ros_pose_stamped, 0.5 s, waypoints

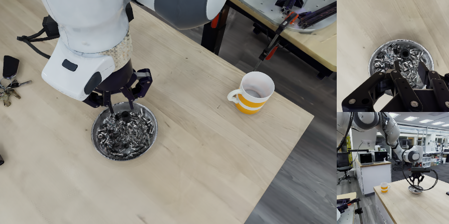R 669 84 97, 0 -3 -100, -89 45 -2, 37. Camera 759 337 548, -30 -35 -89, -75 66 -1
pose: {position: {x: 0.6687, y: 0.0839, z: 0.0966}, orientation: {x: 0.524, y: -0.852, z: 0.015, w: 0.007}}
gripper: {position: 0.0369}

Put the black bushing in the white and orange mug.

pose: {position: {x: 0.6643, y: 0.0798, z: 0.0371}, orientation: {x: 0.481, y: -0.877, z: 0.001, w: 0.001}}
gripper: {position: 0.0374}
